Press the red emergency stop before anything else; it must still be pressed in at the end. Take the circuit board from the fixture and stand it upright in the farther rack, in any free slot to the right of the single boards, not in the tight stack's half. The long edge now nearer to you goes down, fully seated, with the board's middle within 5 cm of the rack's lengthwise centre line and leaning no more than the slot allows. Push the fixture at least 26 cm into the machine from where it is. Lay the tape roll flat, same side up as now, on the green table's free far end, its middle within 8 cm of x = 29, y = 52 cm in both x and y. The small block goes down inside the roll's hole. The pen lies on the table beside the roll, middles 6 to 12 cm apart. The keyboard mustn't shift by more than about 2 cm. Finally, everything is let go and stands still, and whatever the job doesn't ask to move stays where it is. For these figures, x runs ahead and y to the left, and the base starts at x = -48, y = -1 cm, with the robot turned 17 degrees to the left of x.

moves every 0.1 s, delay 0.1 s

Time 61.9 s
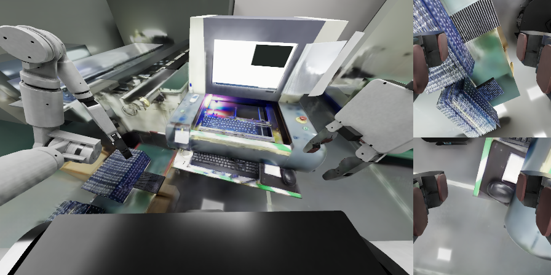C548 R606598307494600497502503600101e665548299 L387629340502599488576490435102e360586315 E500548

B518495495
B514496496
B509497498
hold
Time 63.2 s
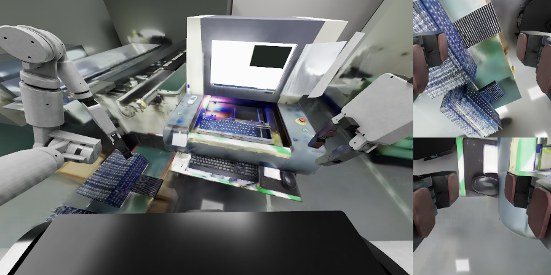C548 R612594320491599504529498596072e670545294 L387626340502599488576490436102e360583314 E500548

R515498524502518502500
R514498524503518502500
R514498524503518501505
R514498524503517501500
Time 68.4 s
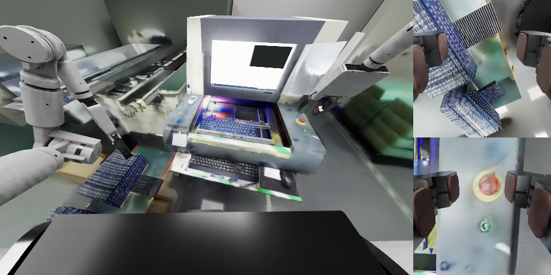C548 R648597394505594535598501483072e667545298 L387626340502599488576490436102e360583314 E500548

hold
hold
R500500500500500500505
hold
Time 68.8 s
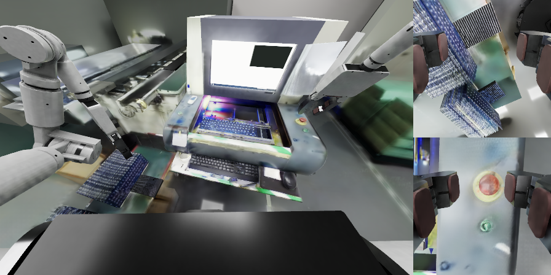C548 R648597394505594535598501483072e667545298 L387626340502599488576490436102e360583314 E500548

hold
hold
hold
hold
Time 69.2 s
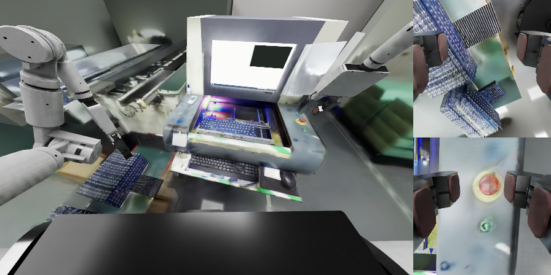C548 R648597394505594535598501483071e667545298 L387626340502599488576490436102e360583314 E500548

hold
hold
hold
R500500500500500500505
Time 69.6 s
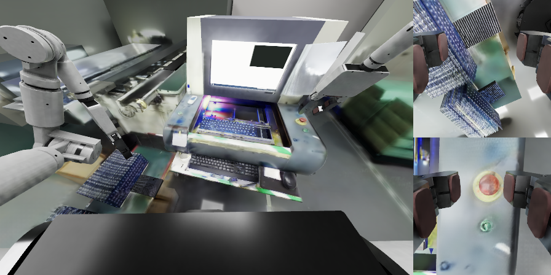C548 R648597394505594535598501483070e667545298 L387626340502599488576490436102e360583314 E500548

hold
hold
hold
hold
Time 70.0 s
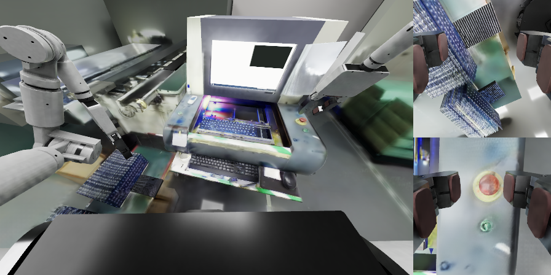C548 R648597394505594535598501483070e667545298 L387626340502599488576490436102e360583314 E500548

hold
hold
hold
R500500500500500500505
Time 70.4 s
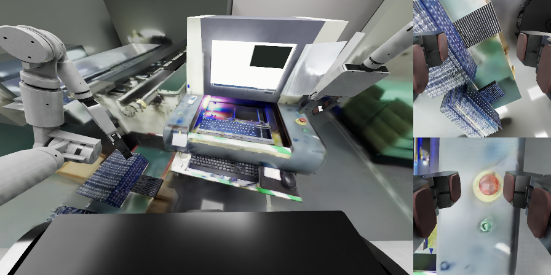C548 R648597394505594535598501483070e667545298 L387626340502599488576490436102e360583314 E500548

hold
hold
hold
R500500500500500500505
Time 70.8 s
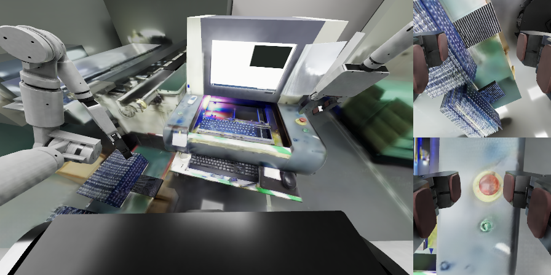C548 R648597394505594535598501483070e667545298 L387626340502599488576490436102e360583314 E500548

hold
hold
hold
R500500500499500500505
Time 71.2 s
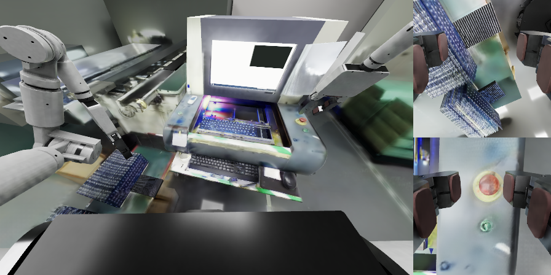C548 R648597394505594535598501483070e667545298 L387626340502599488576490436102e360583314 E500548

hold
hold
hold
hold
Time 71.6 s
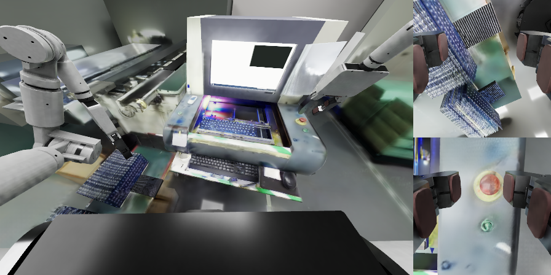C548 R647597394505594534598501482069e666545298 L387626340502599488576490436102e360583314 E500548

hold
hold
hold
hold
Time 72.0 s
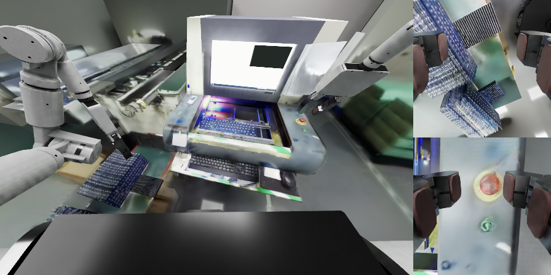C548 R647597394505594534598501483069e666545298 L387626340502599488576490436102e360583314 E500548

hold
hold
hold
hold
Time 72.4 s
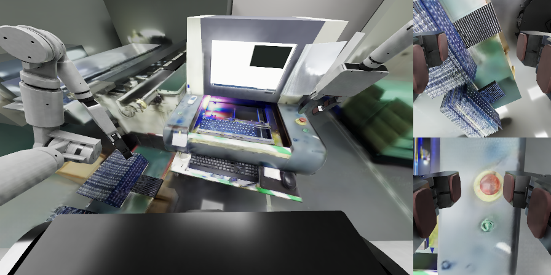C548 R647597394505594534598501483069e666545298 L387626340502599488576490436102e360583314 E500548

hold
hold
hold
hold
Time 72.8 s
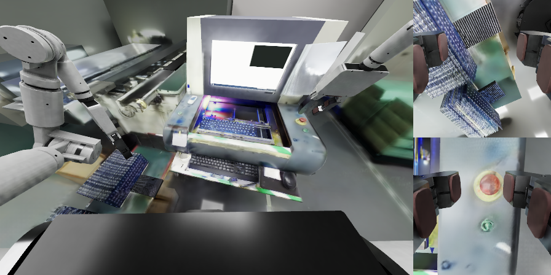C548 R647597394505594534598501483068e666545298 L387626340502599488576490436102e360583314 E500548

hold
hold
R502508500501500500460
R505516501500500500460
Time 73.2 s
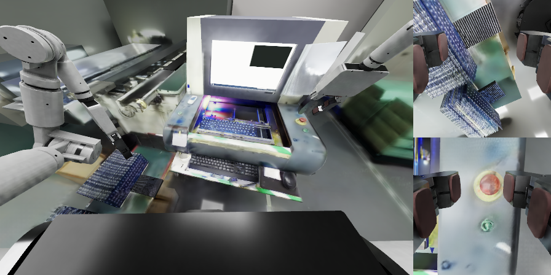C548 R647598394505594535599501483049e667545298 L387626340502599488576490436102e360583314 E500548

R507518500500500500496
R505518501
R506518500500500500507
R505517500
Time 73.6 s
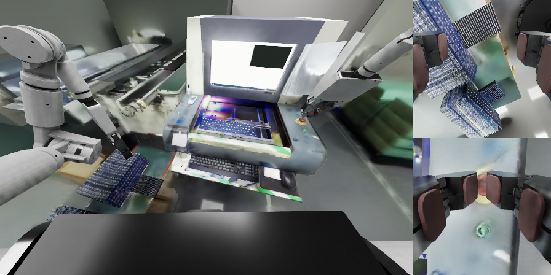C548 R650605395505594535599501483023e669549296 L387626340502599488576490436102e360583314 E500548

R503514500
R502511501
R501509501
R500508501
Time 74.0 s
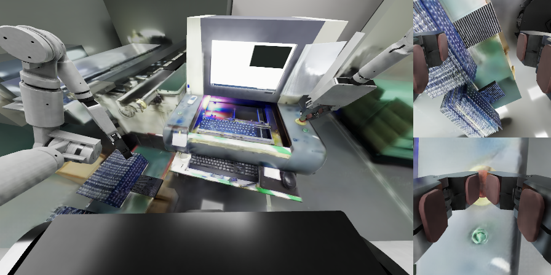C548 R651610395505594535599501483022e671551294 L387626340502599488576490436102e361583314 E500548

R500505501
hold
R502503498
hold
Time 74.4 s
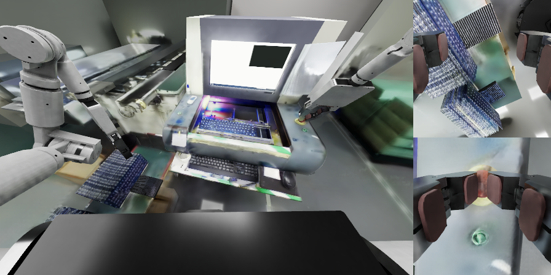C548 R650611396505593535599501484022e671552294 L387626340502599488576490436102e360583314 E500548

hold
hold
R494481500499500503540
R487461500498499506540
R474473501498498512527
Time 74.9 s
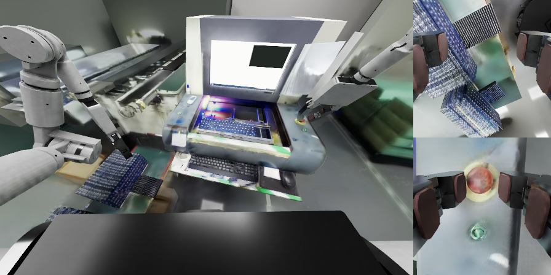C548 R650607395503594533598503483059e670551295 L387626340502599488576490436102e360583314 E500548

R464492503498498517515
R464501500496498517500
R464501499496498517500
R463501499497497518500
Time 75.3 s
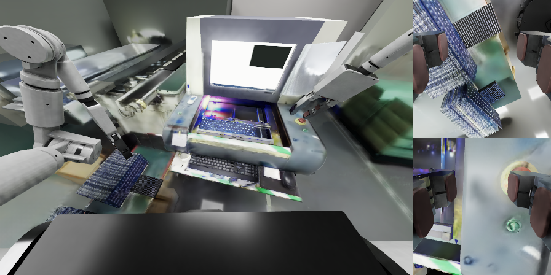C548 R635602395479594529596525486078e666549300 L387626340502599488576490436102e360583314 E500548

R464502500496497518500
R464502500496498518505
R463501499496498518500
R464503499496498517500
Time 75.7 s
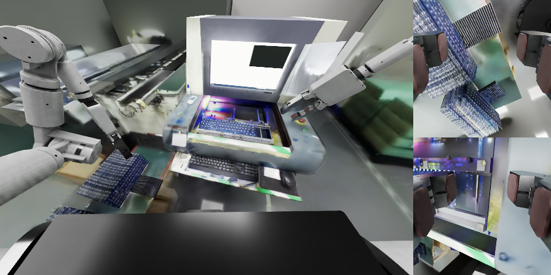C548 R619603394453586522586550487077e663552303 L387626340502599488576490436102e360583314 E500548

R462503500496497517500
R463512501497498514505
R462520503498499511500
R470526502498499507500
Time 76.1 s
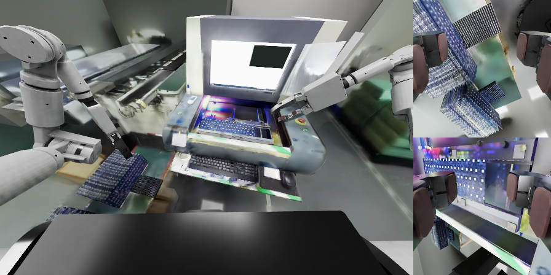C548 R603606394434574515573568487076e660559306 L387626340502599488576490436102e360583314 E500548

R476528502499499503500
R478527503500499501505
R480527503
R489516501
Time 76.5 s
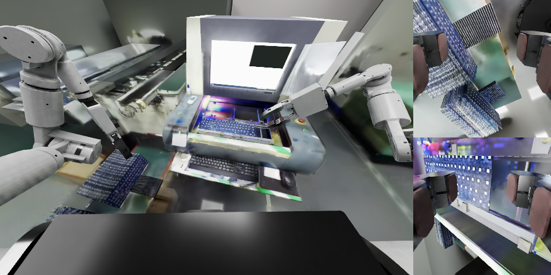C548 R592618395431571514570571487076e659569306 L387626340502599488576490436102e360583314 E500548

R497504499
hold
hold
hold
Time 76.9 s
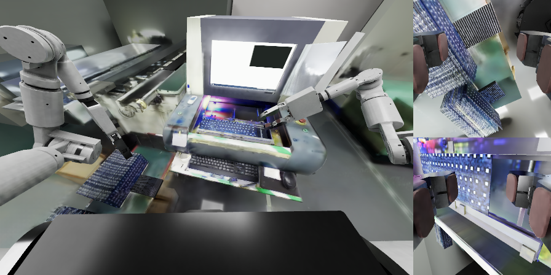C548 R590621395430571513570571487076e658572306 L387626340502599488576490436102e360583314 E500548

hold
hold
hold
hold
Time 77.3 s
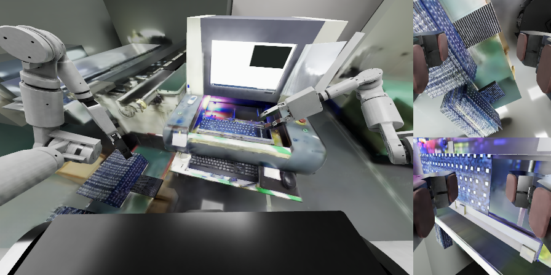C548 R590620395430571513570571487077e658572306 L387626340502599488576490436102e360583314 E500548

hold
hold
hold
R500500500500500500505
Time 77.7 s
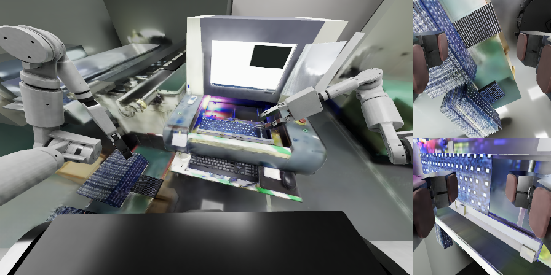C548 R590620395430571513570571487078e658572306 L387626340502599488576490436102e360583314 E500548

hold
hold
hold
hold
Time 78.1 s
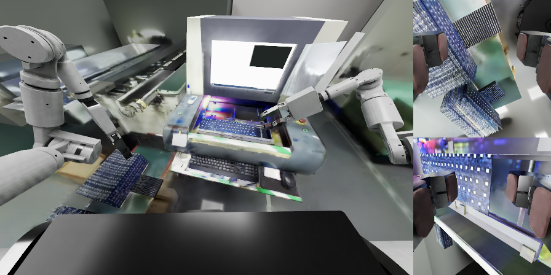C548 R590620395430571513570571487079e658572306 L387626340502599488576490436102e360583314 E500548

hold
hold
hold
hold
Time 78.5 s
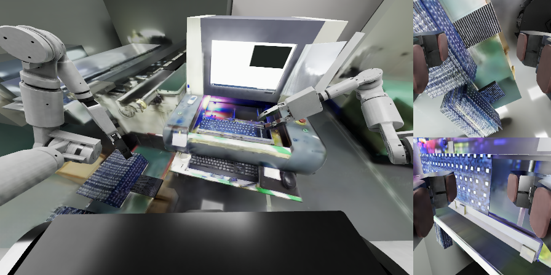C548 R590620395430571513570571487080e658572306 L387626340502599488576490436102e360583314 E500548

hold
hold
R500500500500500500505
hold
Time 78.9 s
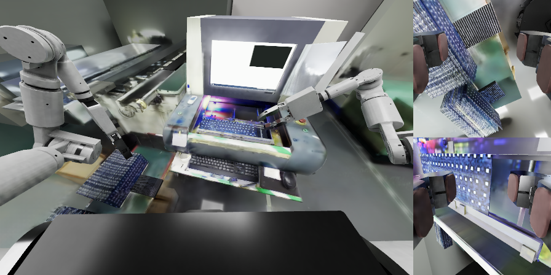C548 R590620395430571513570571487080e658572306 L387626340502599488576490436102e360583314 E500548

hold
hold
hold
hold
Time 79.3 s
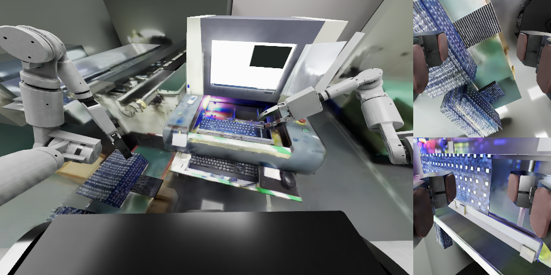C548 R590620395430571513570571487079e658572306 L387626340502599488576490436102e360583314 E500548

hold
hold
hold
hold
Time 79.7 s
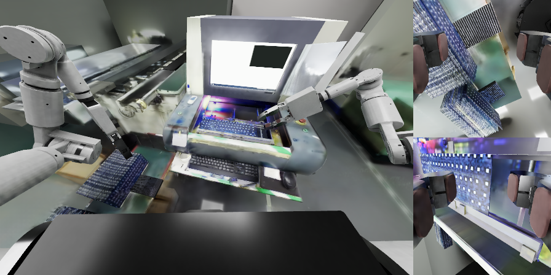C548 R590620395430571513570571487078e658572306 L387626340502599488576490436102e360583314 E500548

hold
R500500500500500500505
hold
hold
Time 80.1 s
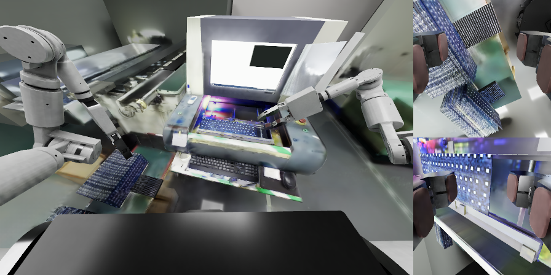C548 R590620395430571513570571487077e658572306 L387626340502599488576490436102e360583314 E500548

hold
hold
hold
hold
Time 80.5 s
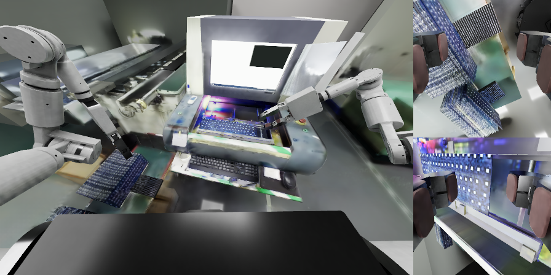C548 R590620395430571513570571487076e658572306 L387626340502599488576490436102e360583314 E500548

R500500500500500500505
hold
hold
hold
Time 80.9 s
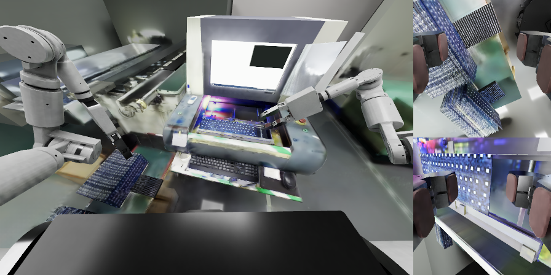C548 R590620395430571513570571487076e658572306 L387626340502599488576490436102e360583314 E500548

hold
hold
hold
hold
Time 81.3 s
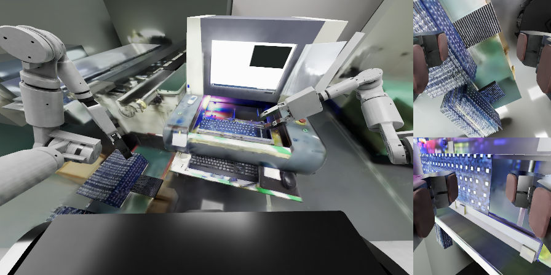C548 R590620395430571513570571487077e658572306 L387626340502599488576490436102e360583314 E500548

hold
hold
hold
R500500500500500500505
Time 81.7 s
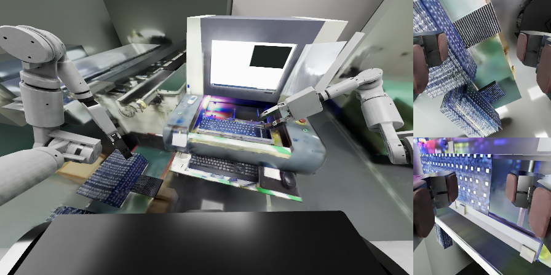C548 R590620395430571513570571487078e658572306 L387626340502599488576490436102e360583314 E500548

hold
hold
hold
hold
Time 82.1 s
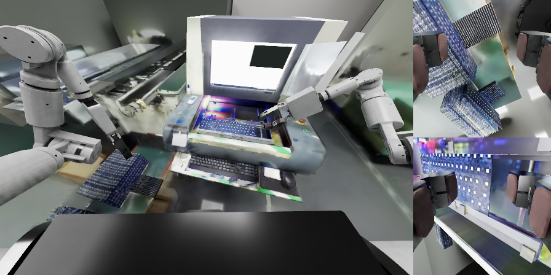C548 R590620395430571513570571487079e658572306 L387626340502599488576490436102e360583314 E500548

hold
hold
hold
R492508502500500500477
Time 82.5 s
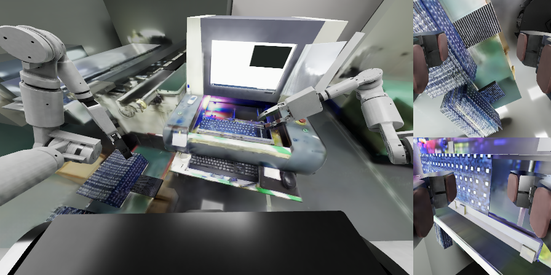C548 R590620395430571513570571487080e658572306 L387626340502599488576490436102e360583314 E500548

R485516504500501500475
R483520503
R483521502
R483520502499500500505
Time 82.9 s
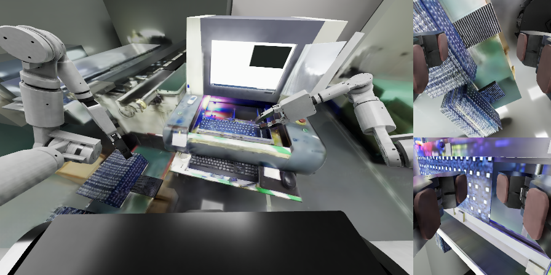C548 R585626397431570514569571487052e657576305 L387626340502599488576490436102e360583314 E500548

R483519502
R486513502
R489509502
R490507502500500500505
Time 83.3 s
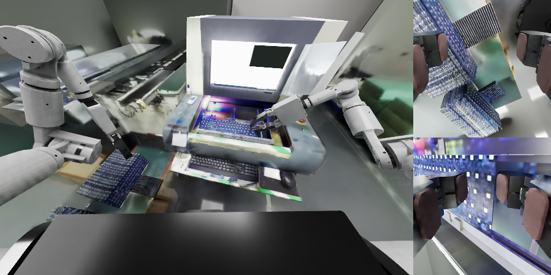C548 R578632398430570514569571486049e655580306 L387626340502599488576490436102e360583314 E500548

R490506501500500500505
R494503501500500500472
R498501500500500500471
hold
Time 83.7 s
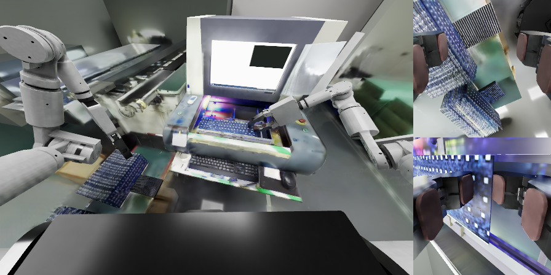C548 R575634399430570514569571486025e654581306 L387626340502599488576490436102e360583314 E500548

hold
R499501500500500500481
R498502500500500500481
R494504501499499497494
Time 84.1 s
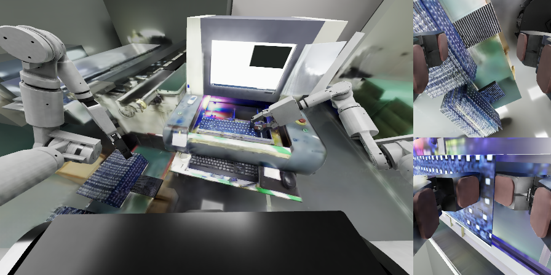C548 R574634399430570514569571486006e654581306 L387626340502599488576490436102e361583314 E500548

R491506502499500494500
R489504503500500496500
R490505502
R495505501499500496500
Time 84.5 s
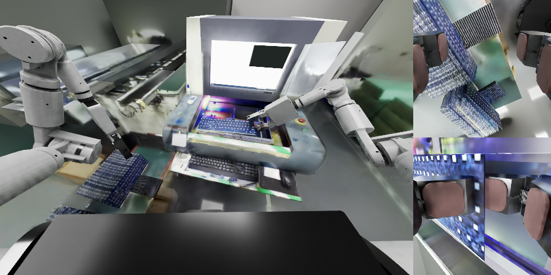C548 R571637399434574513573567486000e651580308 L387626340502599488576490436102e360583314 E500548

R500505499498500492500
R500503500498500492500
R500503500498500492500
R499502500500499495500
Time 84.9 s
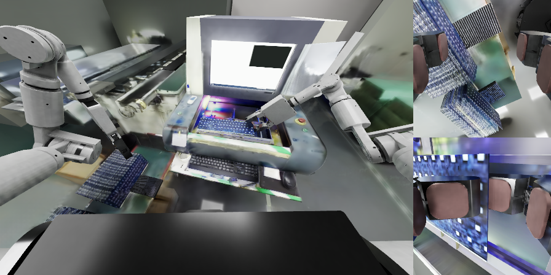C548 R571639400443581512579558484000e649577311 L387626340502599488576490436102e360583314 E500548

hold
hold
hold
hold
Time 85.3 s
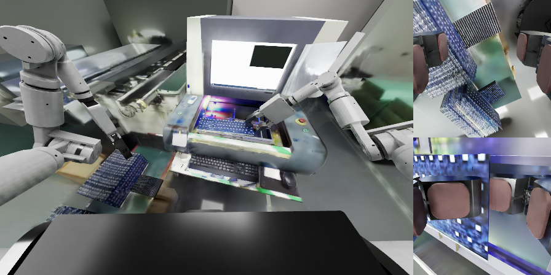C548 R570639400445583512581556484000e647576312 L387626340502599488576490436102e360583314 E500548

hold
hold
hold
hold
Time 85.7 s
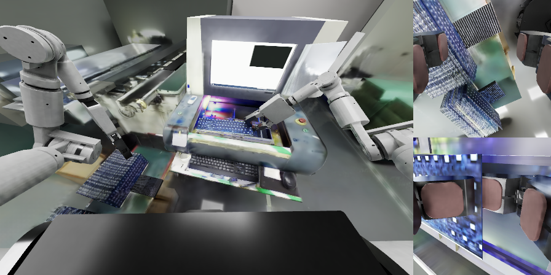C548 R570639400445583512581556484000e647576312 L387626340502599488576490436102e360583314 E500548

hold
hold
hold
hold
